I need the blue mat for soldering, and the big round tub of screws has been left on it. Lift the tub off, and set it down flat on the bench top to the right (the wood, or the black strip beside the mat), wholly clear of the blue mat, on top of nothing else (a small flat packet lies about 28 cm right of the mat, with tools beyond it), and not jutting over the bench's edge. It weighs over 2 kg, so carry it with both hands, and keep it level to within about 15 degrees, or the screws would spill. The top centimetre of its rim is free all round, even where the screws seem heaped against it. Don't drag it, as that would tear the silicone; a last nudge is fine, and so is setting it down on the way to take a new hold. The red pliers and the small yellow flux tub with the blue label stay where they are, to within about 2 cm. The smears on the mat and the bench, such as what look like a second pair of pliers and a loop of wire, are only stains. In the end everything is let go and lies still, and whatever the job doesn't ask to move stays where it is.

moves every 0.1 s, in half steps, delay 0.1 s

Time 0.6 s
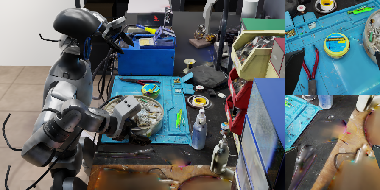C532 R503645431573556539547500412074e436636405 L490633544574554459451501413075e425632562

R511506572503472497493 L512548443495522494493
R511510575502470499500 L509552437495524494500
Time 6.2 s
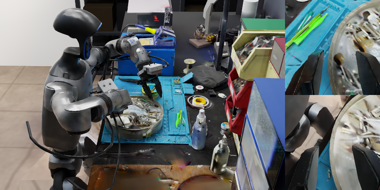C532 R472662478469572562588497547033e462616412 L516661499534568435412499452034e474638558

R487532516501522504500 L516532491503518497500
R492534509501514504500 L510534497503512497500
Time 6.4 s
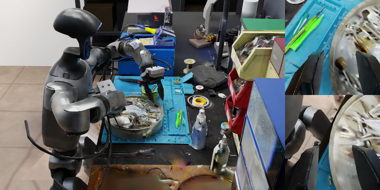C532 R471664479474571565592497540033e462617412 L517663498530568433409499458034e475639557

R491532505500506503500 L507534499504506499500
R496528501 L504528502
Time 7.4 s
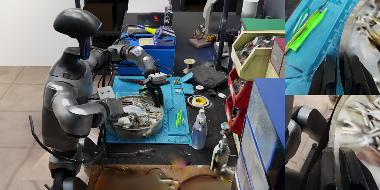C532 R471670480477570568594497534005e463619412 L520669498530568433408501461007e475641557

R494506500 L493506498500502503494
R494500500 L493500498
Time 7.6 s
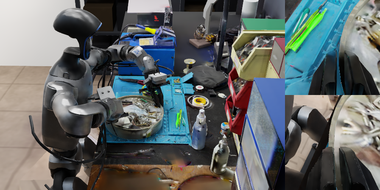C532 R471670480477570568594497534005e463619412 L520669498530568433408502461007e475641557

R494496500 L493496498
R494482500 L493482498
R496470498 L493468498
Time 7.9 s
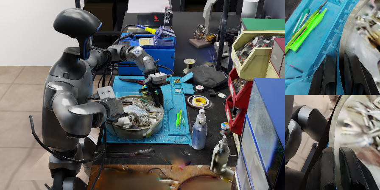C532 R471670480477570567594497534005e463619412 L520669498530568433408502461007e475641557

R495456504 L497454497
R496442514509498498496 L505440496
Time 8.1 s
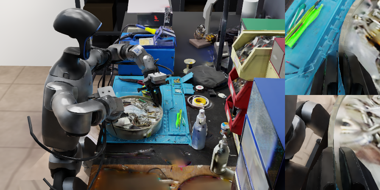C532 R470669478475573563594502535005e462617412 L517669498525571435408497461005e476640556

R502446514510498494496 L513436494494500490500
R506454513510500494496 L519438492493500485500e510490494
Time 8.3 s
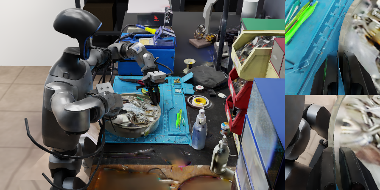C532 R469665478473573563593503536004e461616412 L516667499523573435408495462005e476639556

R505468515510500497496 L518450493493498485496e509496495
R506476513509500495496 L520456493494498484496
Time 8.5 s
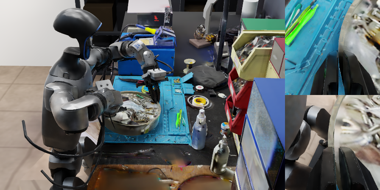C532 R469663478473573563593503536004e460615412 L516665499522573436408494462005e477638556

R506482513510500494496 L519458492493500482496
R508484512509498495496 L521460490493500482496
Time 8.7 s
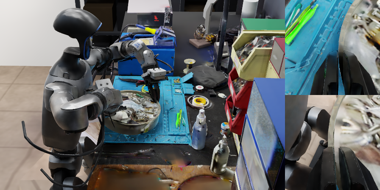C532 R468662479473573563593503536004e460615412 L516665499522574436408494461005e477639556

R508484512509498492496 L521460490490500482496
R508484512508500494496 L521460490490500482496
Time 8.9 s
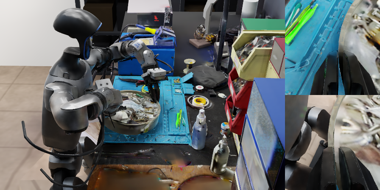C532 R469662479473573563593503536004e460615412 L516665499522574436408494461005e477639555

R506484510509500495496 L518464490491500484496
R503488510507500496496 L513472491494502487496
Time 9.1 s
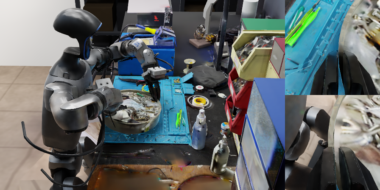C532 R469662479475573564594502535004e460615412 L517663499524572435408496461005e477638556

R499492508507498499496 L508482494495502491496
R497494505 L505492496
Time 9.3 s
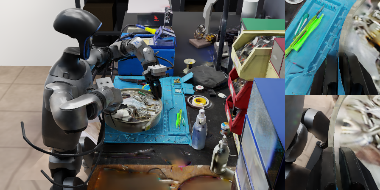C532 R470661479476572565594500535004e460614412 L518661498526571434408498461006e477638556

R498496504 L503496497
R497498503
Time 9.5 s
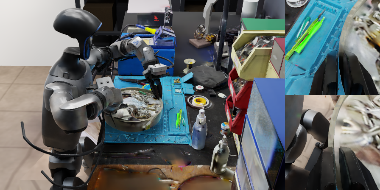C532 R470661480476571566594499535004e460614412 L518660498527570434408499461006e477638556

R496498501
R496500501
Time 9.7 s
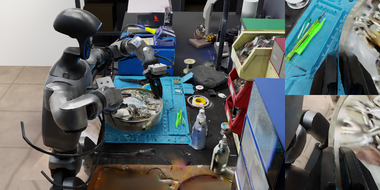C532 R470660480476571566594499535004e460614412 L518660498528569433408500461006e477638556

R496500501
hold
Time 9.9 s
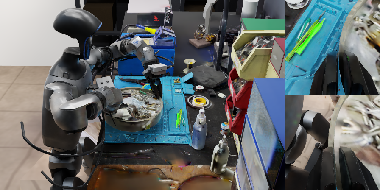C532 R470660480476571566594499535004e460614412 L518660498527569433408500462006e477638556

R506500492498496501496 L506502492501498502495
R516500481 L515502484
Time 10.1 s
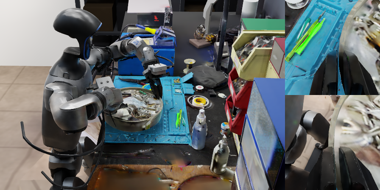C532 R470660480475571566594500535004e460615412 L518660498527569433408499462006e478638555

R533502459499494498496 L532502470501494502495
R544502444 L540502455
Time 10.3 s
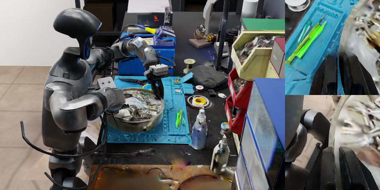C532 R472660478474570566593500536005e459615411 L520660496528569433408499461006e480638553

R533502456 L531504468
R526502454 L524504461
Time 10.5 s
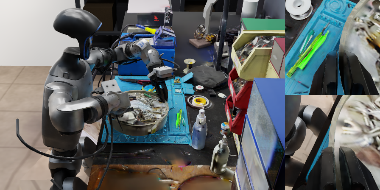C532 R475660473474570566593500537005e458615411 L524660492529569433409499460006e483639550

R523502446500502500496 L523504446504502502495
R527502433497504500496 L528504431
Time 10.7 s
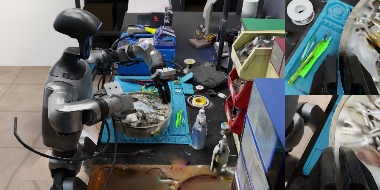C532 R477660470473570566593499538005e456615410 L526660488528569433409498459006e486639546

R519502436497510500496 L524502430504508499495
R510502438497514500496 L517502428504510499495
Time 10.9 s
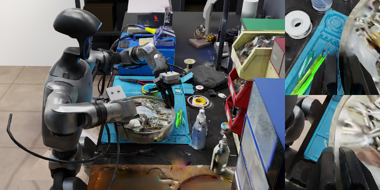C532 R480660464475570567593499537005e454615409 L528660481528569433408498460006e490639540

R505502441498514501496 L510502426504514499495
R499502443497516503496 L504502425504514499495
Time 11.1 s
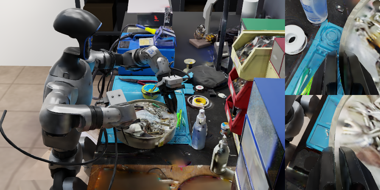C532 R480660458477570568594499533005e451614408 L530660474525569432407498464006e493638535

R493502446498518501496 L499502425503516497495
R490500445497518503496 L496500425505516496495
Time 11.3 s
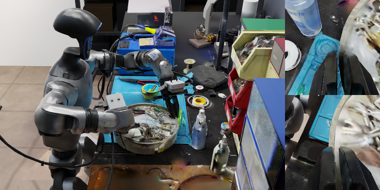C532 R480660453480570568596499529005e448614408 L530661467522569431405498468006e494637529

R487502448500518503496 L492502426505516496495
R484504445500518503496 L490504424505516496495
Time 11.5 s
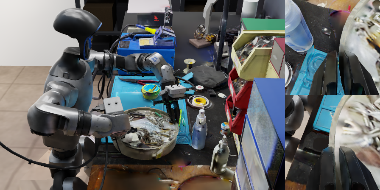C532 R479660448484571569597498525005e444613408 L530661460518568430404498473006e495636523

R481506447500518503496 L488504424505516496495
R482510445500518503496 L487506427505514496495
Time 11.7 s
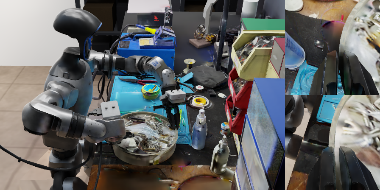C532 R478660445486571570598498521005e442612408 L529661454516568429403498476006e496635519

R480512443500516503496 L486508428505512496495
R479514442500514506496 L484512429505510496495
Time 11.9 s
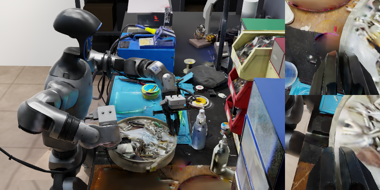C532 R476661439490571570599498516005e439611408 L527662445512568428402498481006e495634511

R479516442500512506496 L484514432505508496495
R482516445501512504496 L488514439505506496495
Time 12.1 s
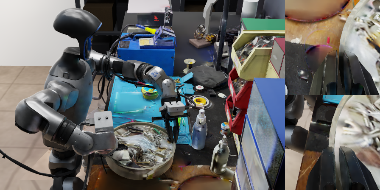C532 R475662435492571570599498514005e438611408 L526663440511568428401498484006e494634506

R485514455501510504496 L489510454505504496495
R489516462502506506496 L494512466505502496495
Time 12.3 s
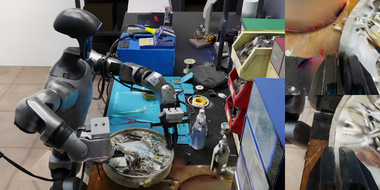C532 R473664428493571570599498512005e438611408 L524664433509568427401498486006e491632498

R491518471502504506496 L494512474505502496495
R493514480501506504496 L500508484503502495495
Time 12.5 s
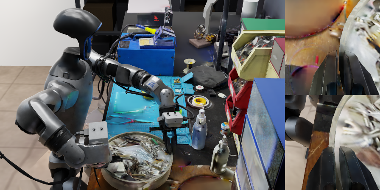C532 R472665425493571570599498512005e439612408 L524666430509568428401497486006e488632493

R495516491501506504496 L498510491503504495495
R499518498502506506496 L500512497503502495495
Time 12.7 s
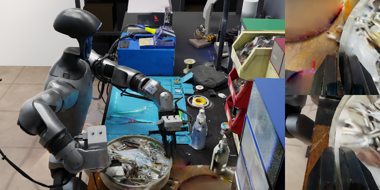C532 R471666423493571570599498512005e440613408 L523667428508568427401497486006e485631489

R500518500502506506496 L501512502506502495495
R497516500502506506496 L497510500505504496495
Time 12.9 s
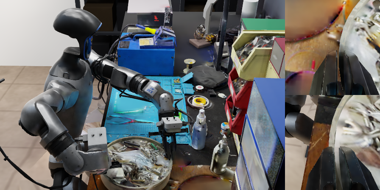C532 R471667423493571570599498512005e441613407 L523668428509568427401498486006e484631489

R497516500502506506496 L497510500505504496495
R497516500501506507496 L497512500505504496495
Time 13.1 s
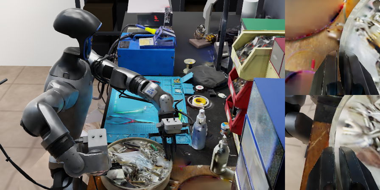C532 R472669423493571570599497512005e442614407 L523669428509568427401498485006e484632488

R497516500500506506496 L497512500505504496495
R494518500500506506496 L497516500506504495495
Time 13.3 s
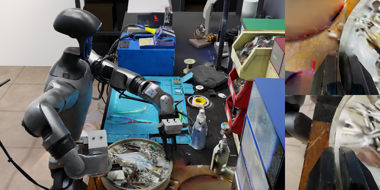C532 R472669423493571571599497512005e443614407 L524670428509567427401498486006e484632488

R494516500499506508496 L496516501507502496495
R493512498499506508496 L497516503509502498495
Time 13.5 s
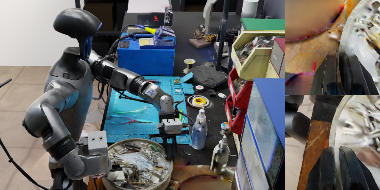C532 R472670423494570571599496512005e443614407 L524669427509567426401499487006e484632488

R493512498499506511496 L497516503509500498495
R494512500499506511496 L497516503509500498495
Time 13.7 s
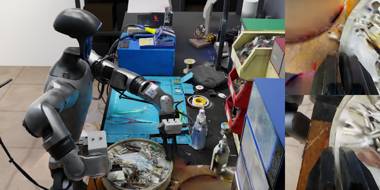C532 R472670423494570571599495513005e443614407 L524669427509567426401499487006e484632488

R494512500499508511496 L497516503509500498495
R493512498499508511496 L495516504509500498495
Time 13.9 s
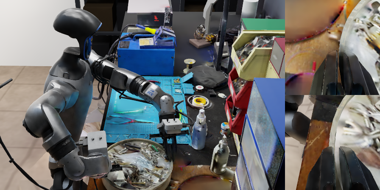C532 R472670423494570571599495513005e443615407 L524669427509566426401499487006e484632488

R494512500499508511496 L495516504509500498495
R494512500499508511496 L495516504509500498495
R493512498499508511496 L497516503509500498495
R493512498499508511496 L497516503509500498495
R493512498499508511496 L497514503509500498495
R494512500499508511496 L495516504509500498495
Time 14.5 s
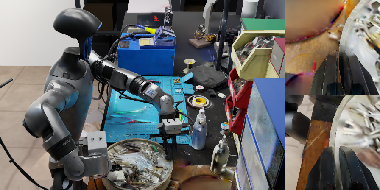C532 R472670423495570571599495513005e443615407 L524669427509566426401499487006e484632488

R494512500499508511496 L495516504509500498495
R494512500499506511496 L495516504509500498495
R493512498499506511525 L495516504509500498524
R493510498499508511525 L497516503509500498524
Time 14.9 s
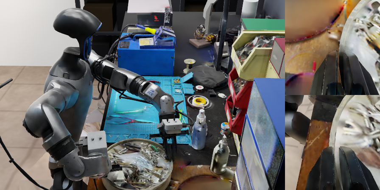C532 R472670424494570571599494513008e444615407 L524669427509566425401500487009e484632488

R491510492496508511517 L493522511513500502517
R488508486493508511500 L508524522514494504500
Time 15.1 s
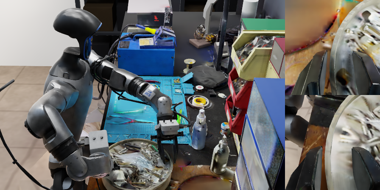C532 R472670425494568573599495513027e444615407 L522669425508565424400501490027e484633488

R491506489495504507500 L506516516508496503500
R495504494497502505500 L505510512505496503500
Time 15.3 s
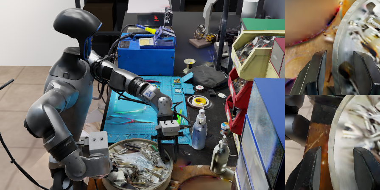C532 R472671424494569572599498511028e444615407 L522670426509567427401501489028e484633488

R496502495 L502506506
R497484497 L501488504
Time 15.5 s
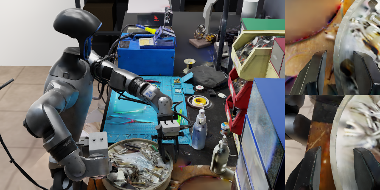C532 R472671424493570572599498511028e444615407 L522670427509568427401501488028e484633488

R499466498 L501470504
R516438500493510498500 L501442504497500500500
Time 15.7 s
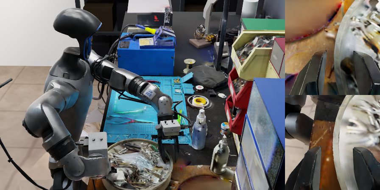C532 R471670423493570571600500510028e442614407 L523670427509569428401500487028e484632488

R530424501489522496500 L498420504492502499500
R541432499485528497500 L495428510489502499500
